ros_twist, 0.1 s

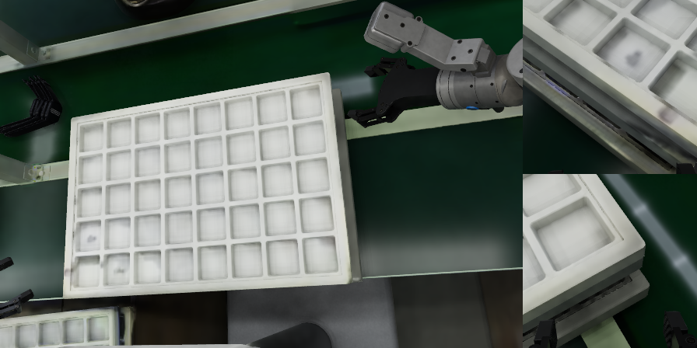R 414 -224 150, 34 71 -62, 90 -44 -1, 66. L 174 380 145, 52 -59 -61, -75 -66 1, 68. Camera 126 -213 755, 28 24 -93, -4 -96 -26

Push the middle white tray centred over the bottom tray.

right_twist: {linear: {x: -0.010, y: -0.024, z: 0.094}, angular: {x: -0.02, y: -0.06, z: -0.03}}
right_gripper: {position: 0.072}
left_twist: {linear: {x: -0.018, y: 0.016, z: 0.088}, angular: {x: 0.02, y: -0.01, z: -0.03}}
left_gripper: {position: 0.072}
